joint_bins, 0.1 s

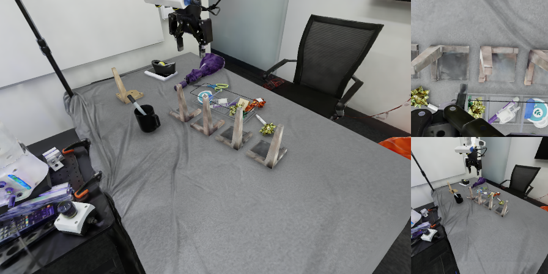R joints -7 13 -8 -99 3 110 -31, 601 -146 362, -3 3 -100, -24 97 3, 88. Camera 263 -713 611, 40 62 -68, 81 -59 -6

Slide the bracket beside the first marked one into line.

128 128 128 128 128 128 128 255
